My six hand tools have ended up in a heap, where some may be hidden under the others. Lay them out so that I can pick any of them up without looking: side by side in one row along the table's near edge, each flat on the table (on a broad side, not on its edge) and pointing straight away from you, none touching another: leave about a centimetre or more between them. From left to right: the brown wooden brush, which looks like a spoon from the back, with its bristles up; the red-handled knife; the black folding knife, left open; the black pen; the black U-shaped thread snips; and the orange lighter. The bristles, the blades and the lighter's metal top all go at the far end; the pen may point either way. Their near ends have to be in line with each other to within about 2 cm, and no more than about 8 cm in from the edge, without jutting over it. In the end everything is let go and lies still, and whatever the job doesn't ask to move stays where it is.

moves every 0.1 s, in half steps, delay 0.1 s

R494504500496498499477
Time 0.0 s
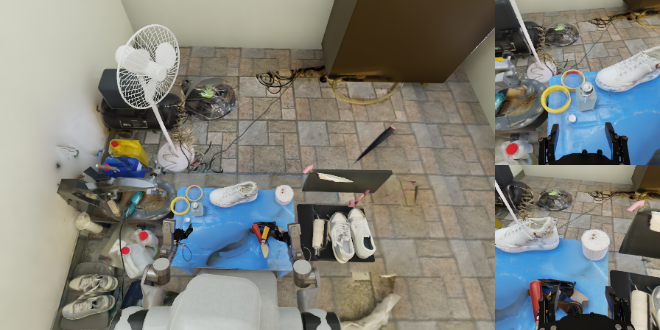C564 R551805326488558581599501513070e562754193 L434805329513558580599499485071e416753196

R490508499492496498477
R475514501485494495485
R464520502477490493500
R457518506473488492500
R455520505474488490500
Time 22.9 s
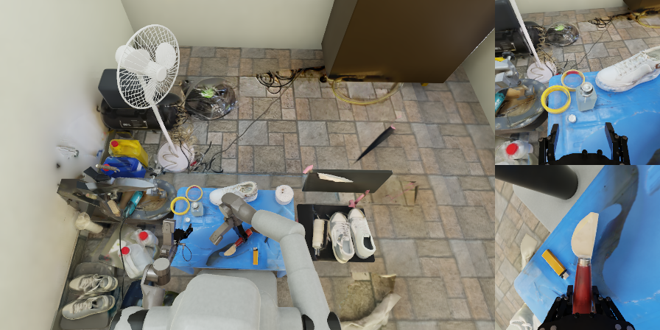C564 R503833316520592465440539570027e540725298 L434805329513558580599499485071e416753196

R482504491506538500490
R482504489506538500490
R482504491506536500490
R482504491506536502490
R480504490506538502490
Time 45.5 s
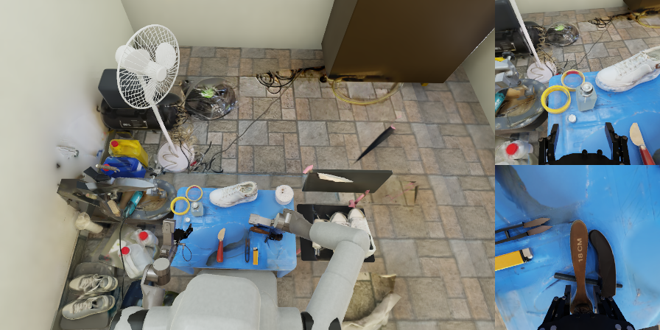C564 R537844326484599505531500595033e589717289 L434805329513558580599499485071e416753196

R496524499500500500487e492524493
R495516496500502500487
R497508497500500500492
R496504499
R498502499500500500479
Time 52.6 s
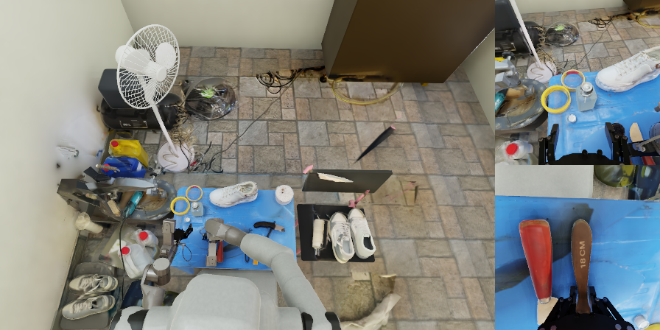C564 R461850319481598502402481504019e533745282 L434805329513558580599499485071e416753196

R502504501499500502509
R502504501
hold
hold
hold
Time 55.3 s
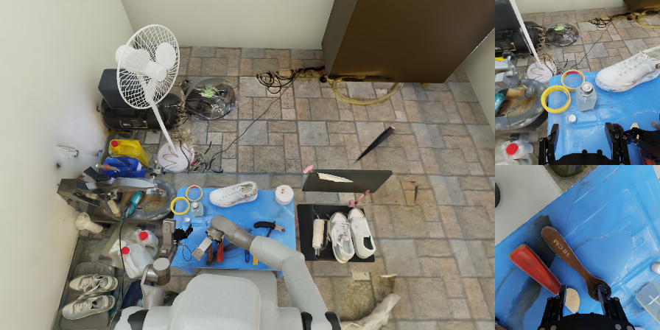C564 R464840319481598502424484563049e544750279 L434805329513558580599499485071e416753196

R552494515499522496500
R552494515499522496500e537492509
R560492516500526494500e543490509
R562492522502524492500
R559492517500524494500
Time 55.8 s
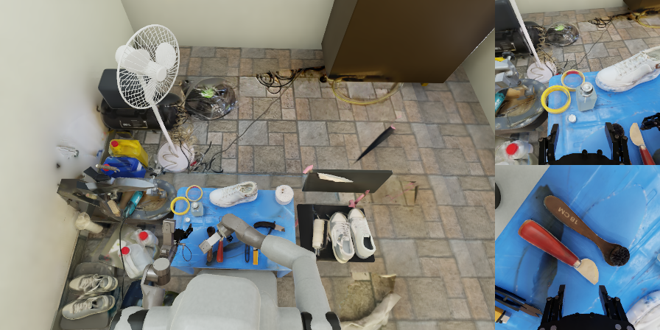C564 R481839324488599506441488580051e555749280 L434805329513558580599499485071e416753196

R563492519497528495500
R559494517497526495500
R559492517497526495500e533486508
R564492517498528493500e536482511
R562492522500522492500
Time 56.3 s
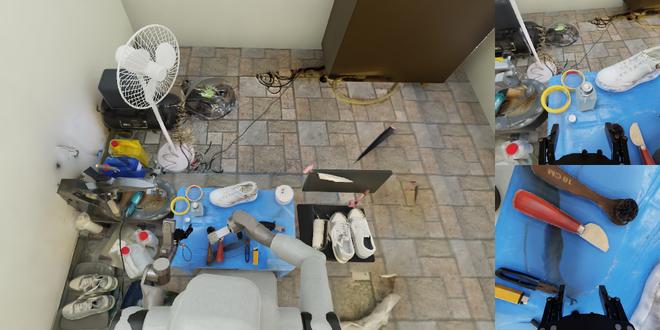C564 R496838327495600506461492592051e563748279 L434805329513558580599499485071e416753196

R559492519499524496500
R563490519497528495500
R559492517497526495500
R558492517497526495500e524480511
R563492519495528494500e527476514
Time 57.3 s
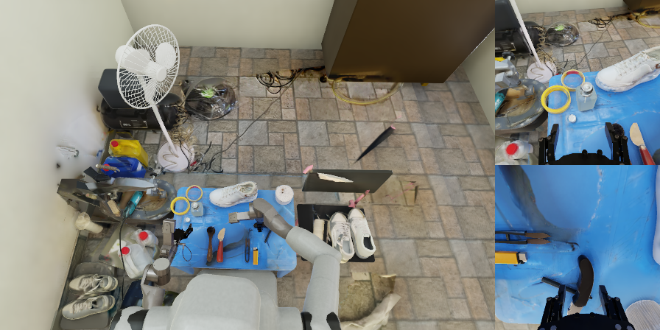C564 R525835336507600502501498600051e574742281 L434805329513558580599499485071e416753196

R525496507498512499500e511480514
R524494511499508498500
R519496508499506498500
R515496506499506498500
R515498505498508499500
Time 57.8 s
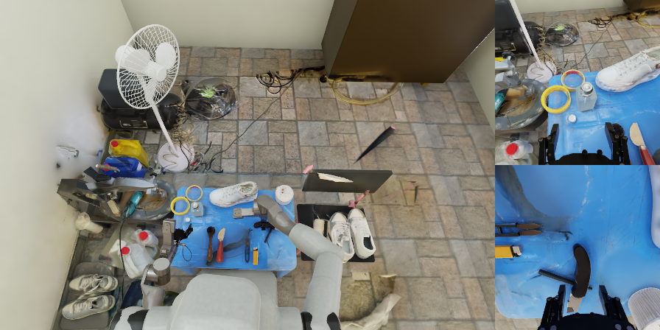C564 R530834337508600500508500600051e576739283 L434805329513558580599499485071e416753196

R515496505500508500500
R512496503e508486509
R504498501e504486509
R503496503
hold
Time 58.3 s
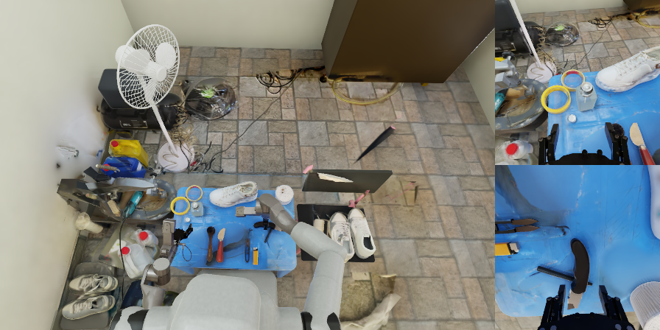C564 R532834338508600499512500599051e577738284 L434805329513558580599499485071e416753196

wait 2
R502506501
R504514501502502501500
R505532497504502499500
R506542495506502500500
R504544493
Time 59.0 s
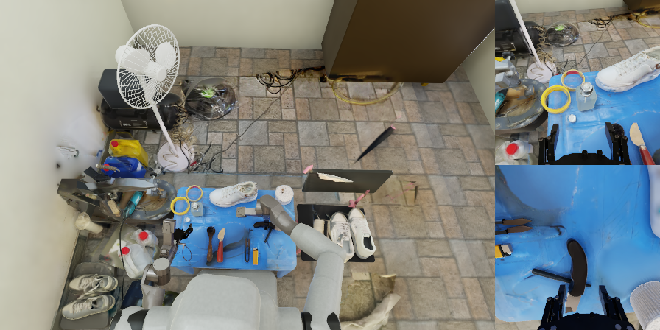C564 R533838338509600502513497599051e577739283 L434805329513558580599499485071e416753196

R506542495
R503536497
R502532499
R500526500
R501520498
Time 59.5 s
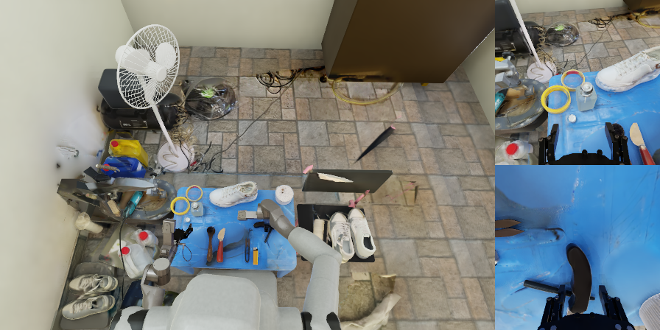C564 R534846338509600503513496599051e574743281 L434805329513558580599499485071e416753196

R499514498502500501483
R498508499502500501483
R499504498499500502489
hold
R500500500500500500466
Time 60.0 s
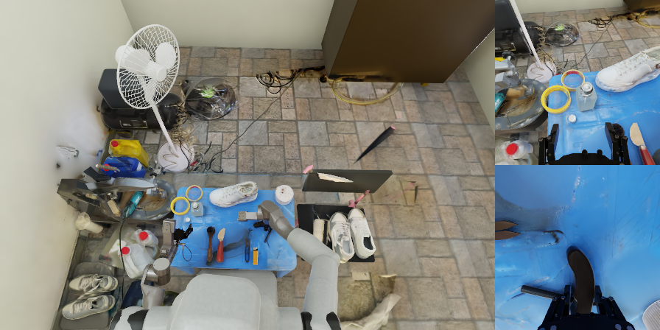C564 R534849338509600504513495599035e572744280 L434805329513558580599499485071e416753196

R500502500500500500466
R500502500500500500467
R500500500500500500468
R500500500500500500468
R500496500
R500492500
R500476500
R499460502
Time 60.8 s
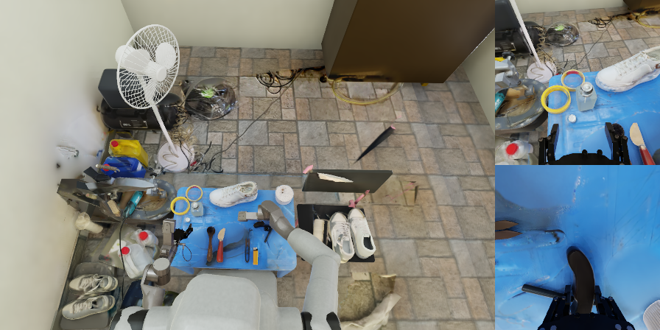C564 R535849338508600503513495599034e573744280 L434805329513558580599499485071e416753196

R498450506
R499446504
R501458504
R500470506
R499484502
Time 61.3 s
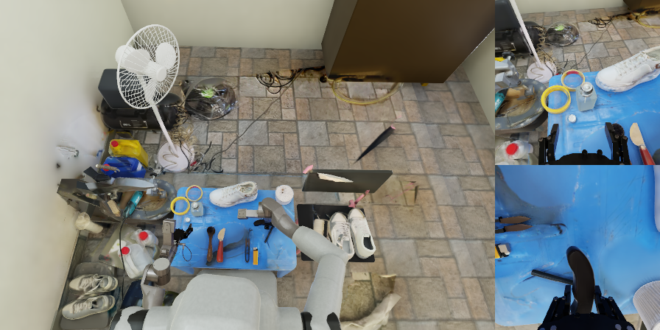C564 R534838337508600503514496599034e579740281 L434805329513558580599499485071e416753196

R499492504
hold
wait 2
R499498502498480499490
R500498500497458497490
R504498501495442496490
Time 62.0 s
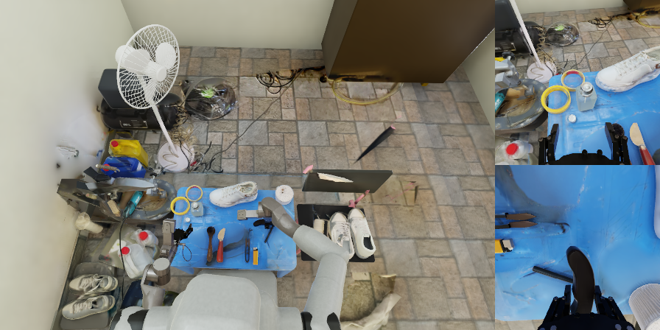C564 R534837337508600503503497600034e579738282 L434805329513558580599499485071e416753196

R503498503495434496490
R505496506495430496490
R505498504495428496490
R507498504495436496490
R505498504497446497490
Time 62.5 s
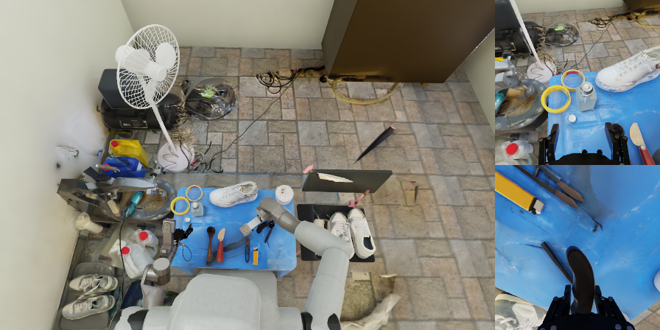C564 R534837337508600503444502583034e580733286 L434805329513558580599499485071e416753196

R492498498499466498490
R479500487498482499490e490486514
R454502472498478501490e483490516
R441500466498472501490
R447502468498476501490
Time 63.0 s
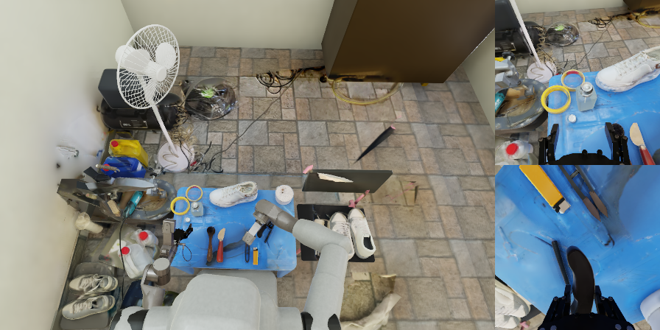C564 R529838334508600503423505564034e578730289 L434805329513558580599499485071e416753196

R449502468496476501490
R442504462496472499490
R440502462496474501490
R441502460496474501490
R441504460496472499490e460496515
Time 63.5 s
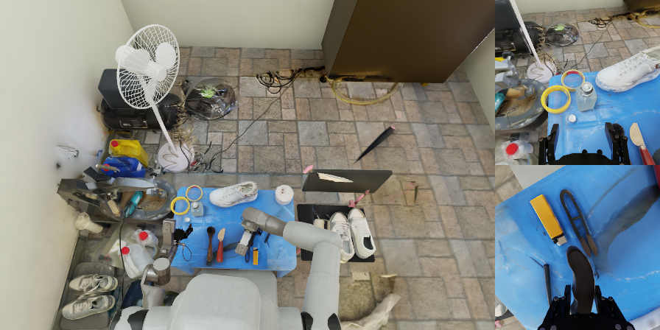C564 R516838325508600502411506545034e571731291 L434805329513558580599499485071e416753196

R441504460496472501490e458494517
R442502464496472499490
R440504462496472499490
R442504464498474499490
R446508463496474499490
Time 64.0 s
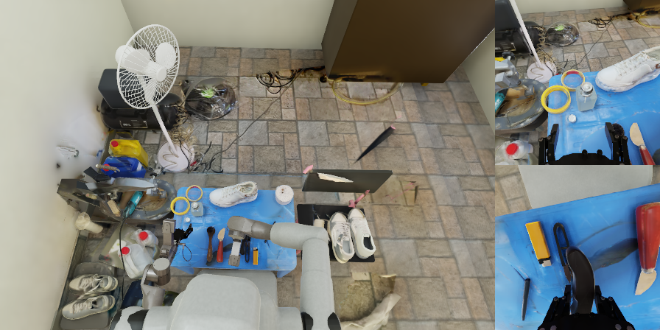C564 R501839316508600500403508522034e561731294 L434805329513558580599499485071e416753196

R448510464496474499490
R453508468496478499490
R469518476498486499490
R481526486500492500490
R487528488498494499490e473508494
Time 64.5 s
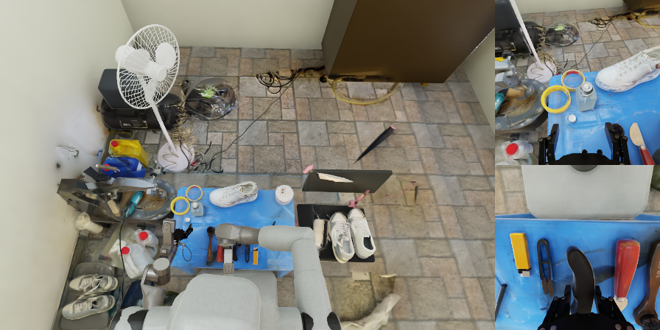C564 R491843309509600500400509504034e551733294 L434805329513558580599499485071e416753196

R490516491e480504498
R497514497
R499516498
R499518498
R499516498
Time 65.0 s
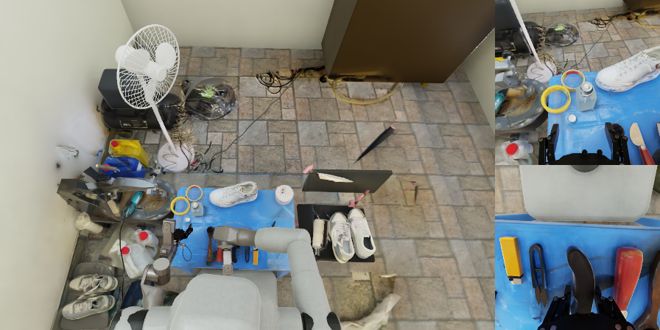C564 R490847308509600500400509502034e548735293 L434805329513558580599499485071e416753196

R499514498
R499512498
R499512498
R499508498500498500514
R499504496500498500512e502510492
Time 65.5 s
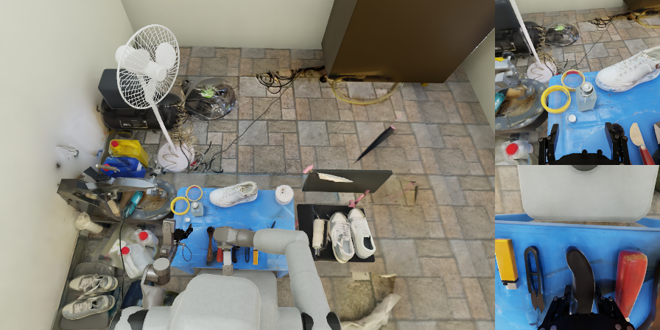C564 R489850308509600500400509502034e546736292 L434805329513558580599499485071e416753196

R499502496500500500510e504510493
R499500496
R499500496
hold
hold
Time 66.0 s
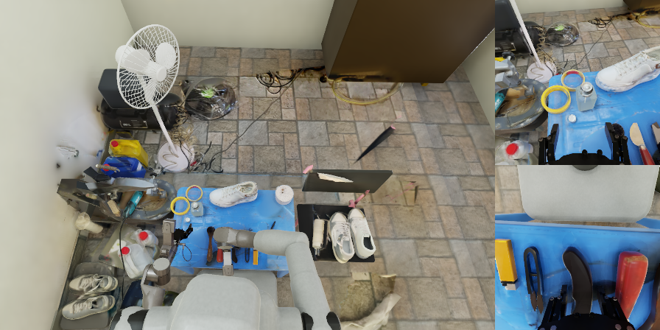C564 R489850308509600500400509502044e547737291 L434805329513558580599499485071e416753196

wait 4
R498492499
R498484499
R503464505
R508448509500502500500
R529452521501510502487
R550462529501514504487
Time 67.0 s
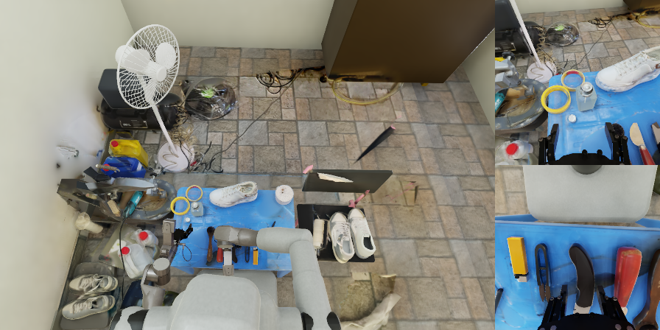C564 R491843308509600499400509503042e552734293 L434805329513558580599499485071e416753196

R545478524499512502491
R545488524501512502500
R555492525501516504500
R566494530501518502500
R564492531501518502500e550476500
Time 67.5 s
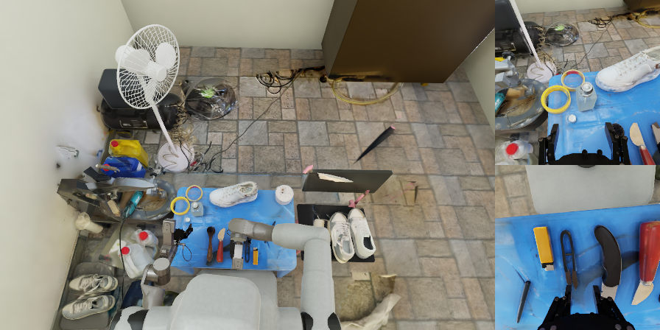C564 R504839314507600499401507516031e565730294 L434805329513558580599499485071e416753196

R564492531501518504500e549476498
R567492534501516502500
R566494530501518502500
R564492529501518502500
R564492529501518502500
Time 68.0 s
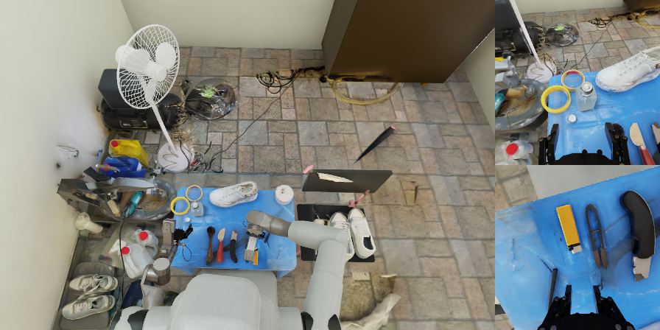C564 R521838321504600498405504531031e577726292 L434805329513558580599499485071e416753196

R534494518501510502500
R527496514501508502500
R529496515501508502500
R537496517501508502500
R528496517501508502500
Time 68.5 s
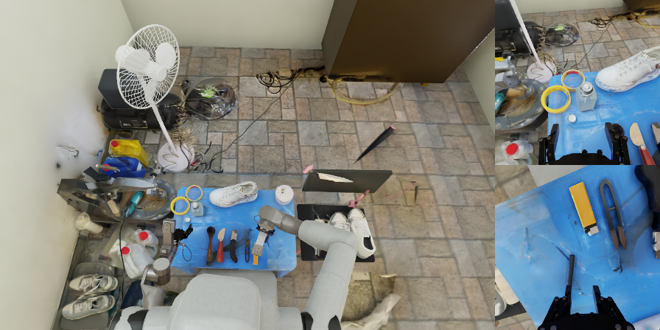C564 R531837325502600499408502540031e584724289 L434805329513558580599499485071e416753196

R525496514500508500500
R518496511
R514496510501504502500
R514496510
R514498508500504500500
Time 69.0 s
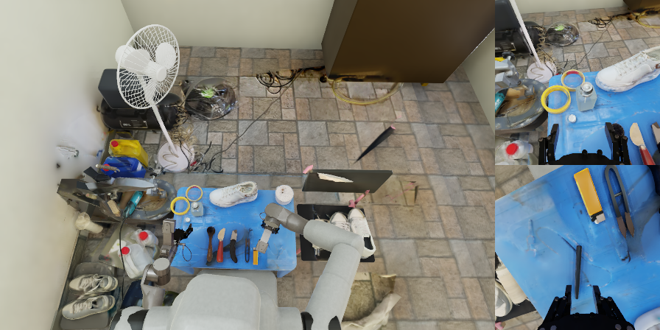C564 R536836328501600500411501545031e587723288 L434805329513558580599499485071e416753196

R512498508
R510498507500504500500
R507498506
R503498505
hold
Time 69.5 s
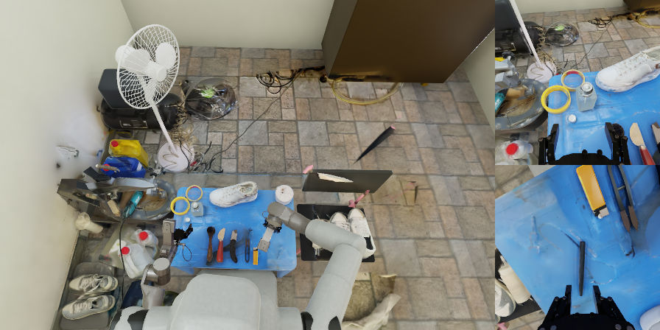C564 R538836328501600499412501547031e588722288 L434805329513558580599499485071e416753196

hold
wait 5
R500510500
R499520502
R499538498
R501552498
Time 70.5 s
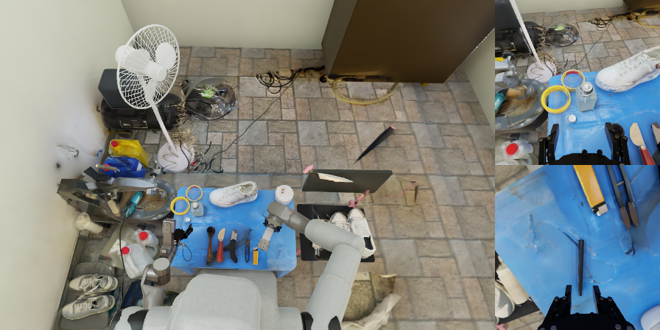C564 R538838330500600500412500548031e587723288 L434805329513558580599499485071e416753196

R502552494
R502544494
R501536496
R501532496
R501524496500500500482
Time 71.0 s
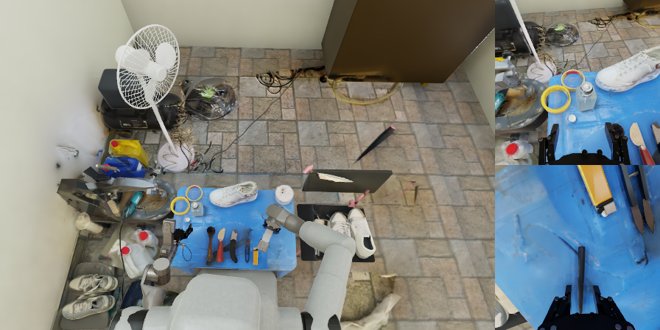C564 R538849330500600500412500548031e582729288 L434805329513558580599499485071e416753196

R500518494500500500482
R501512496500500500489
R501508496
R501504496501498498486
R501502496501498498486
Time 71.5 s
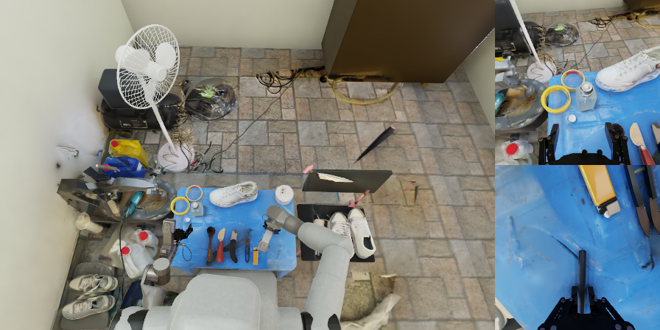C564 R538852330500600500412500548012e580731288 L434805329513558580599499485071e416753196

R499502498498498499492
R499502498498498499492
R501502498500500500492
R501498498
R501492498
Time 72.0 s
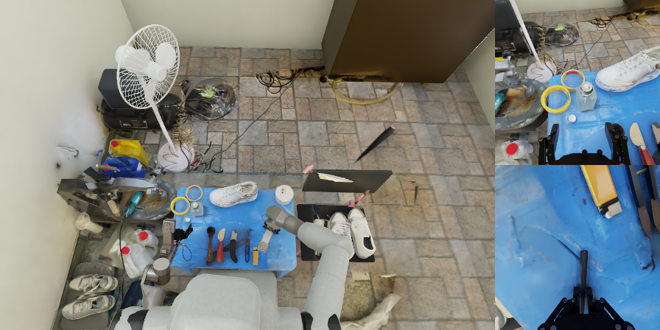C564 R538852330500600500412500547009e580730288 L434805329513558580599499485071e416753196

R500476500
R501462502
R498452506
R498448506
R498458506
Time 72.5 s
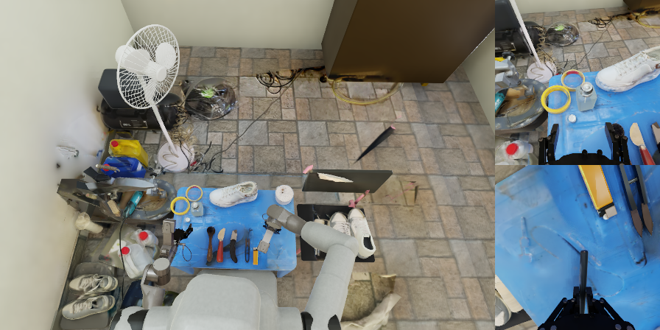C564 R539846329500600499412501547009e584727288 L434805329513558580599499485071e416753196

R498470506
R499484504
R499492504e504504495
Re502508494
hold
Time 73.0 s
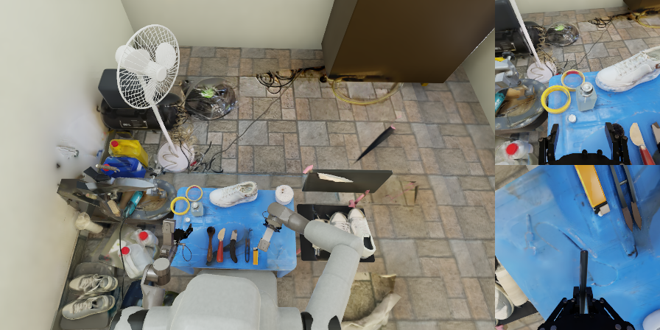C564 R538839329500600500412500548009e587724287 L434805329513558580599499485071e416753196

hold
hold
hold
R489500495500496500492
R477502487500492500492
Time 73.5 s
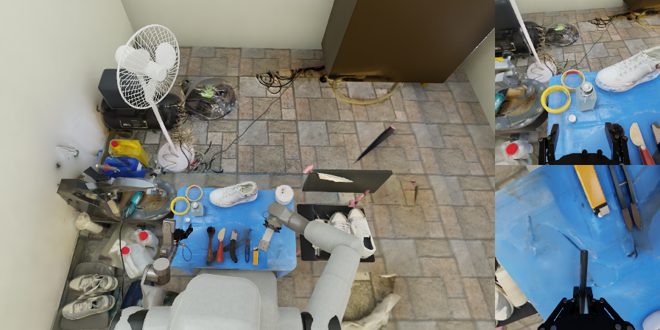C564 R538839329500600500412500547009e587725287 L434805329513558580599499485071e416753196

R453502474500484500492
R440504462500478500492
R444504465500480500492
R446506465498480499492
R442506464500478500492
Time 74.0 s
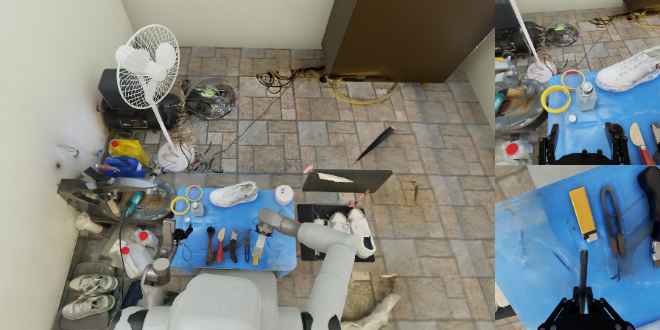C564 R527840323500600500406500534009e582726289 L434805329513558580599499485071e416753196

R435504460500478500492
R437504459498478499492
R435504460499476502492
R437506459500476500492e464520502
R441510460498478499492
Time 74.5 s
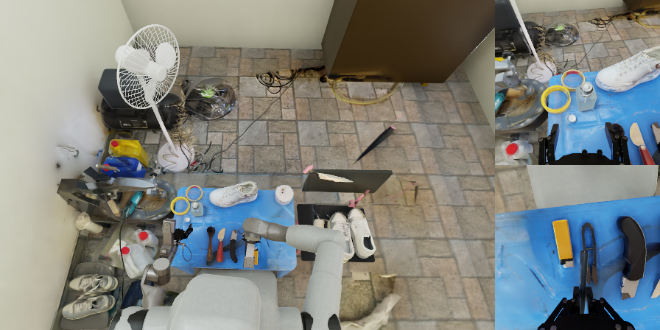C564 R513841315500600500401500516009e575729291 L434805329513558580599499485071e416753196

R442514464498482501492
R457512475500486500492
R476522483500490500492
R488528490
R495528494
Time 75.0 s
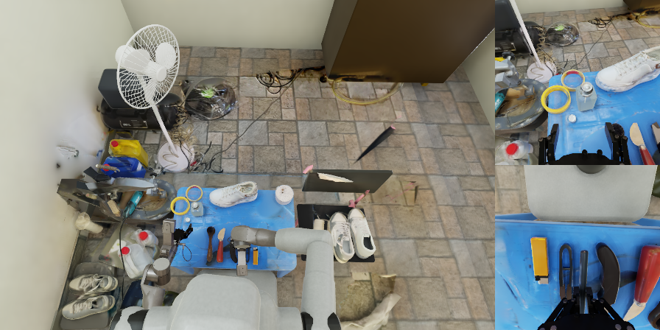C564 R501844308500600500400500501009e566733292 L434805329513558580599499485071e416753196

R495518494
R497516495
R499516498
R501516498
R500516500
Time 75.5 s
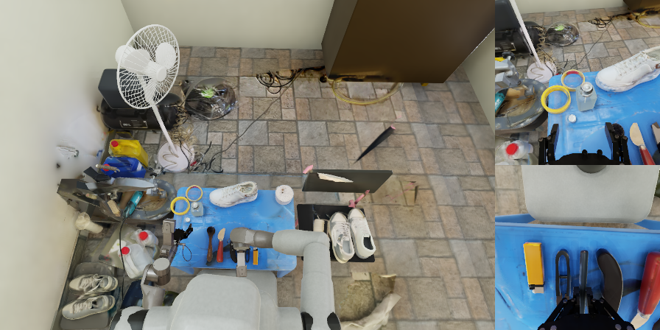C564 R500849307500600500400500501009e564736291 L434805329513558580599499485071e416753196

R501514498
R501510498
R499510498
R498506499500498500514
R501504498500498500509
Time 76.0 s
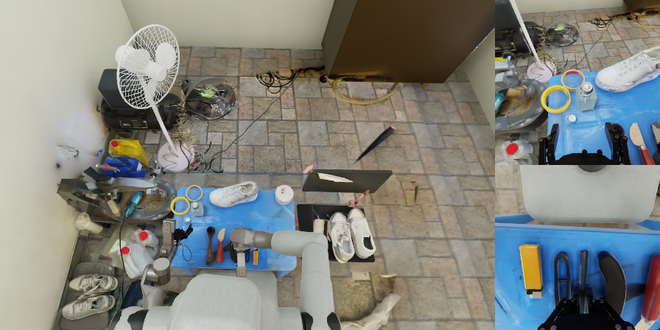C564 R500851307500600500400500501010e563737290 L434805329513558580599499485071e416753196

R500502500500500500506
hold
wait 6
R500490500
R500482500
R501456502
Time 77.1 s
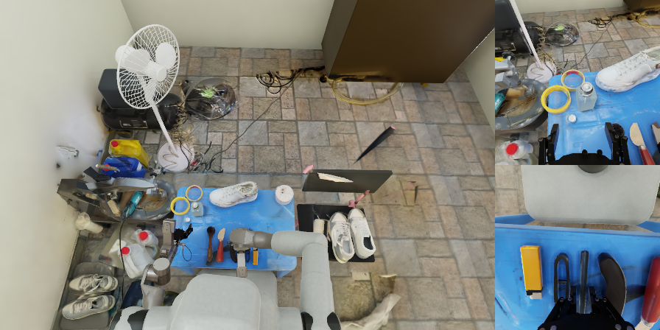C564 R501851306501600500400501500018e563736290 L434805329513558580599499485071e416753196

R503434505
R508410515502500501540
R513400520502500501540
R517400526501500502540
R519402527501500502522
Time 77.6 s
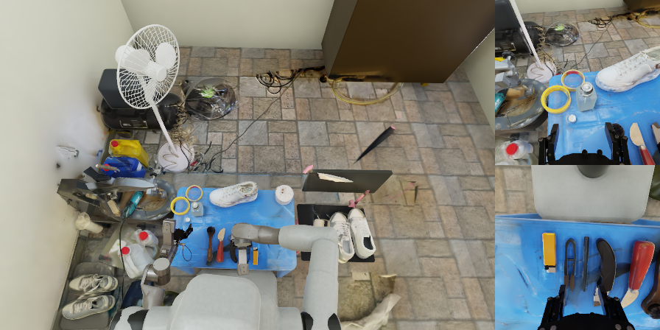C564 R503832308501600499400501500055e571728293 L434805329513558580599499485071e416753196

R517428522502500501510
R508452515
R505478506e503470511
R501490504e497476512
R503498503
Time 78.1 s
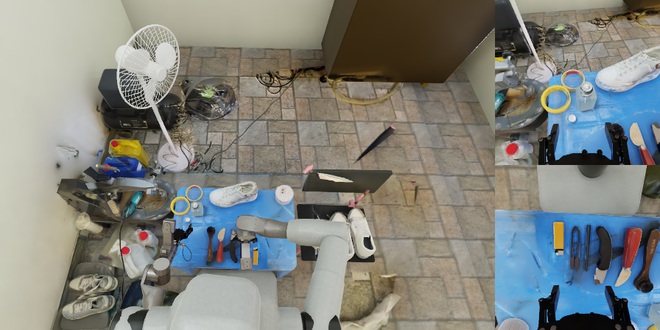C564 R505819311500600499400500501069e577719295 L434805329513558580599499485071e416753196

hold
hold
hold
hold
hold
